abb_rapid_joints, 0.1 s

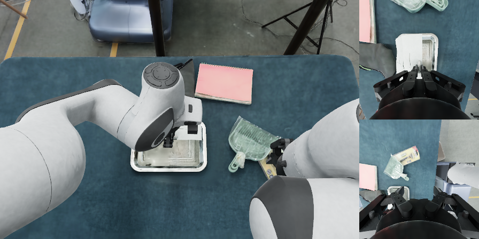R joints 1 -39 -1 -154 1 112 45, 326 -247 305, -3 2 -100, -100 0 3, 85. L joints -1 20 -27 -122 12 138 12, 500 -13 124, -3 -1 -100, -100 4 3, 9. Camera 249 -45 864, 38 0 -93, -1 -100 -1
T_ROB_R: MoveAbsJ [1.0,-39.4,-1.1,-153.6,0.5,112.2,45.0], vmax, fine, tool0;
T_ROB_R: g_MoveTo 84.9;
T_ROB_L: MoveAbsJ [-0.9,19.8,-27.0,-122.3,11.9,138.1,11.7], vmax, fine, tool0;
T_ROB_L: g_MoveTo 9.0;

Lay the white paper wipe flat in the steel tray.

T_ROB_L: MoveAbsJ [-2.0,16.9,-26.4,-130.9,13.3,145.2,7.4], vmax, fine, tool0;
T_ROB_L: g_MoveTo 0.0;
